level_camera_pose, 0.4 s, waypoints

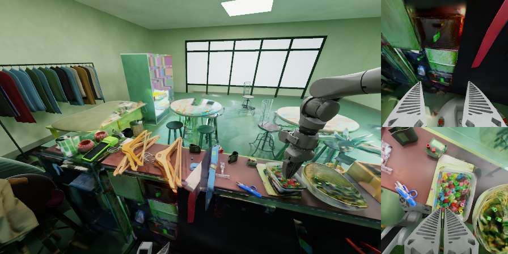R 450 487 445, 2 100 1, 99 -2 16, 5. L -178 828 319, 0 65 76, 100 1 -1, 119. Base. Camera 597, 0 46 89, 100 0 0
R613622361502600501599498516005 L455707330500565576600501499119 B500500500

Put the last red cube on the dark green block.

R613623359501600500585499552024
